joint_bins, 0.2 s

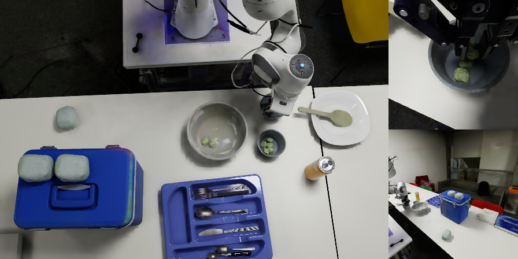R joints 25 18 11 -144 -12 160 21, 359 284 51, -1 -1 -100, 46 -89 1, 23. Camera 789 0 1248, -28 0 -96, 1 100 -1

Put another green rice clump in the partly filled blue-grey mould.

128 128 128 128 128 128 128 66
